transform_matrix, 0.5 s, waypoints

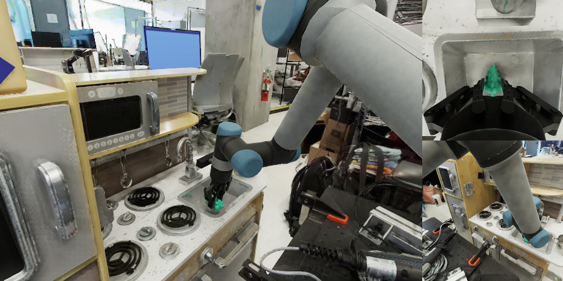R 677 -176 44, 14 1 -99, 4 -100 0, 41. Camera 223 390 562, 61 -71 -36, -75 -66 3
matrix: 0.989 0.036 0.142 0.677 0.036 -0.999 0.006 -0.176 0.142 -0.001 -0.990 0.044; gripper: 0.041

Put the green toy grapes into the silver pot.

matrix: 0.989 0.037 0.144 0.682 0.037 -0.999 0.005 -0.234 0.144 0.001 -0.990 0.156; gripper: 0.001
